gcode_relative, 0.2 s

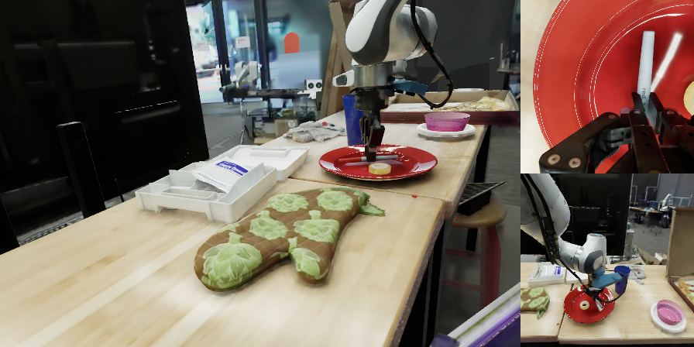R 457 -31 23, -1 1 -100, -83 56 1, 11. Camera -78 585 270, 82 -47 -32, -52 -85 -9

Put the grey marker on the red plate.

G91 G1 X-0.1 Y0.4 Z-1.3 A0.1 B0.1 C-0.1 S0.4
